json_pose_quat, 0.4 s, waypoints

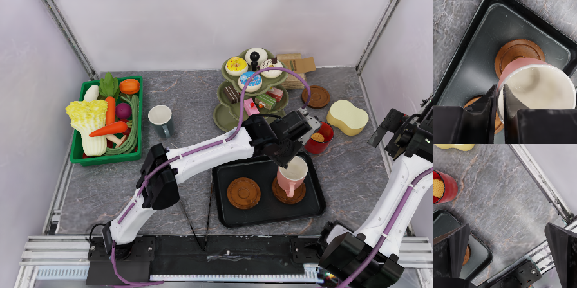R 206 -455 253, 54 -38 -75, -59 -81 -1, 92. L 237 -189 151, 33 -46 -82, -77 -64 5, 6. Camera -167 -26 940, 50 5 -86, 2 -100 -5
{"right": {"position": [0.206, -0.455, 0.253], "rotation": [0.105, 0.890, -0.289, 0.336], "gripper": 0.092}, "left": {"position": [0.237, -0.189, 0.151], "rotation": [0.146, 0.867, -0.400, 0.259], "gripper": 0.006}}

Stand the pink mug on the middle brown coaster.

{"right": {"gripper": 0.093}, "left": {"position": [0.237, -0.202, 0.155], "rotation": [0.129, 0.866, -0.393, 0.281], "gripper": 0.000}}
